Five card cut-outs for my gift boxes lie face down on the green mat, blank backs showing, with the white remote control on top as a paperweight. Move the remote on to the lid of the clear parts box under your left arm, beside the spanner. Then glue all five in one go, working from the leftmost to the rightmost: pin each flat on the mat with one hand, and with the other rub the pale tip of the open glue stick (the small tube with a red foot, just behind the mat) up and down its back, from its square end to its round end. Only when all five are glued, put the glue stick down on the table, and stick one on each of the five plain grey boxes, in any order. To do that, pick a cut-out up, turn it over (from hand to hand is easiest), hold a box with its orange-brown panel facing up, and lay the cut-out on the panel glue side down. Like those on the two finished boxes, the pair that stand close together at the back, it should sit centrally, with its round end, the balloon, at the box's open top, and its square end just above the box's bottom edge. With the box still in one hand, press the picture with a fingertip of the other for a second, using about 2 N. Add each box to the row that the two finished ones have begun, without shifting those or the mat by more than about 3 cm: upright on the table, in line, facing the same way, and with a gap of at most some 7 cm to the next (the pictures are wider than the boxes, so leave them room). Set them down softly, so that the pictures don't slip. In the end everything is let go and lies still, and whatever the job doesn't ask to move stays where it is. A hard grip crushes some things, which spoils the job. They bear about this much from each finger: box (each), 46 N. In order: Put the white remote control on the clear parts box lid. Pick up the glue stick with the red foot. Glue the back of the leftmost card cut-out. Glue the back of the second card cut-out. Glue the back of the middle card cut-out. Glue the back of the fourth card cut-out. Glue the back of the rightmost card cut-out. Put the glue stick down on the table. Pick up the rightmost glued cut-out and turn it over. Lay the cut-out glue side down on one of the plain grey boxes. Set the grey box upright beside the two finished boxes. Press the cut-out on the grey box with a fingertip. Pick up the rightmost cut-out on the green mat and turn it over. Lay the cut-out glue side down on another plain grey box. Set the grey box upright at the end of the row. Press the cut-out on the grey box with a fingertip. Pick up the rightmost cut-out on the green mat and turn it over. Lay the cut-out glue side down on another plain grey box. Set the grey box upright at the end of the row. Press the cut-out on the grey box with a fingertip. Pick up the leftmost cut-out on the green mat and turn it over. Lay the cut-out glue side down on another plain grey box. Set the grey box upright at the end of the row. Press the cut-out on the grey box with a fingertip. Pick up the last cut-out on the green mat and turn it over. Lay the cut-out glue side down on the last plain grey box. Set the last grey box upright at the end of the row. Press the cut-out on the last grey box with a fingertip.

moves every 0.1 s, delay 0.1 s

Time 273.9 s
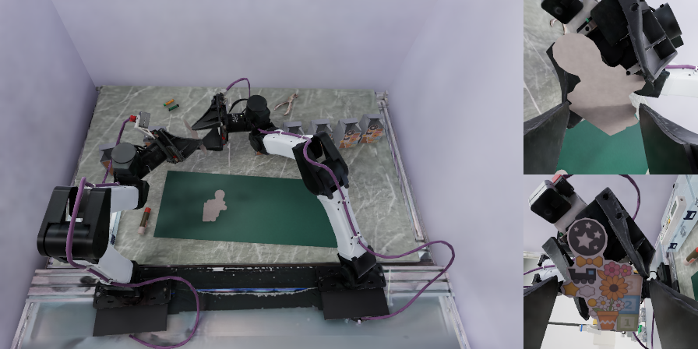C561 R465688383402496483496600500088 L468688381569496572546425452068

hold
hold
hold
hold
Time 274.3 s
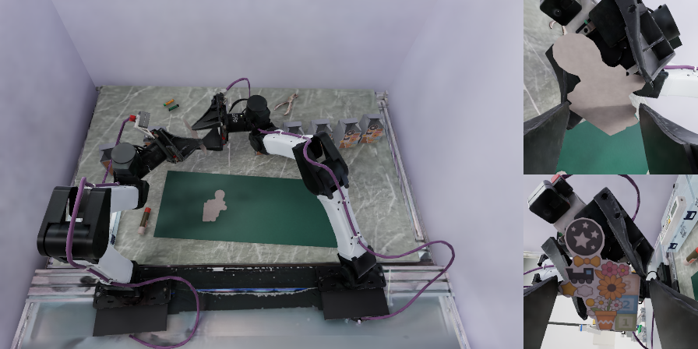C561 R465688383402496483495600501088 L468687381569495572546426451068

R501499499
R503498499500501500500
R504498499501502500500
R505497498
R506497497501502500500
R506496496502503500500
R506493497502502501500
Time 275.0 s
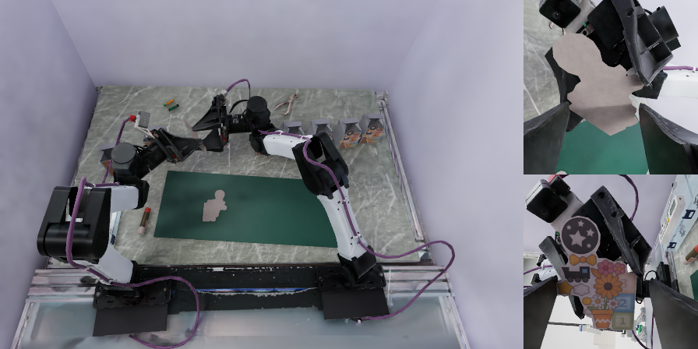C561 R465689383402496483496600500088 L468687381569495572546426451068

R505493497502502501500
R504493499503502501500
R504494499
R504494499
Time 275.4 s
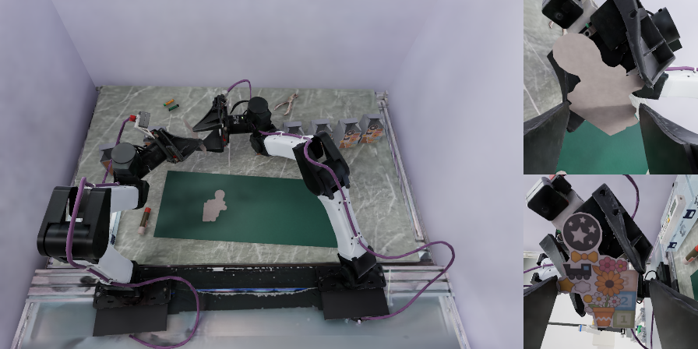C561 R466689382402496483496600500088 L468687381569495572546426451068

R503494500
R502494501
R501497502
R501501503
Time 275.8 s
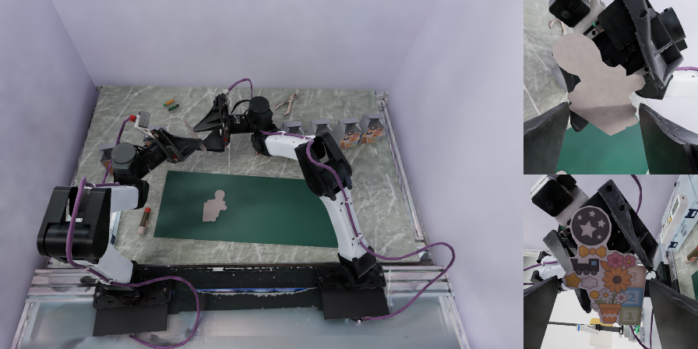C561 R467687381401495483495600503088 L468687381569495572546426451068

R501503503
R500503502
R500502501
R499502500
